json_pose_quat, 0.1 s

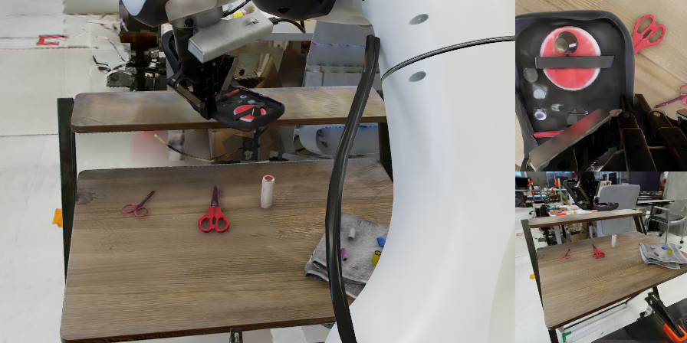R 723 175 198, 7 -14 -99, -57 81 -15, 10. Camera -254 204 704, 83 -10 -54, -9 -99 5
{"arm": {"position": [0.723, 0.175, 0.198], "rotation": [0.013, -0.301, 0.950, -0.077], "gripper": 0.010}}

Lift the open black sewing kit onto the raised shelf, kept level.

{"arm": {"position": [0.754, 0.176, 0.196], "rotation": [0.028, -0.426, 0.902, -0.063], "gripper": 0.000}}
